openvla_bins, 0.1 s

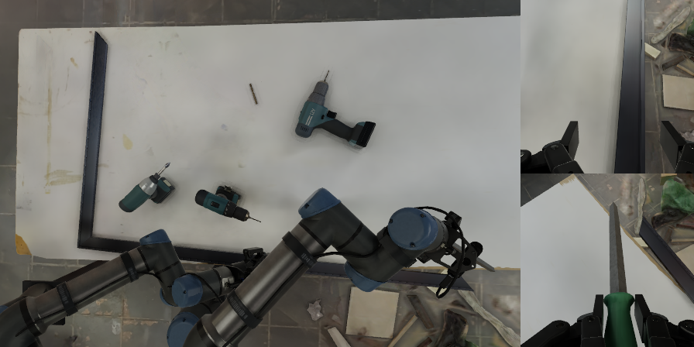R 456 165 835, 62 23 75, -54 82 20, 29. L 32 293 1055, 74 -2 68, 2 100 0, 73. Camera 1199, -8 0 -100

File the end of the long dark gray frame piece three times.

136 134 128 130 128 135 0 140 131 139 128 127 132 213
